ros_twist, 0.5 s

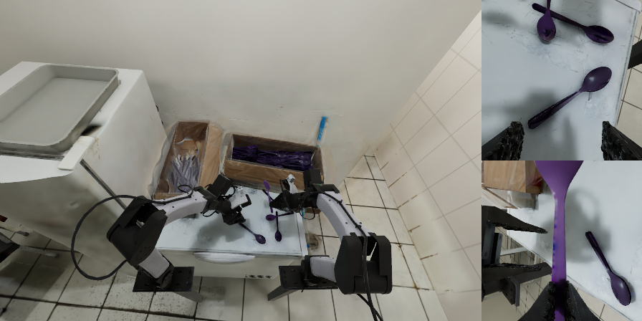R 240 -143 195, 17 75 -64, 8 -66 -75, 9. L 223 -17 131, -1 -65 -76, -94 -25 23, 55. Camera -116 12 940, 62 -3 -79, -1 -100 3

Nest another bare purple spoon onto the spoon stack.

right_twist: {linear: {x: 0.022, y: 0.074, z: 0.070}, angular: {x: 0.45, y: 0.11, z: -0.09}}
right_gripper: {position: 0.000}
left_twist: {linear: {x: 0.011, y: 0.011, z: 0.035}, angular: {x: -0.21, y: 0.18, z: 0.40}}
left_gripper: {position: 0.056}
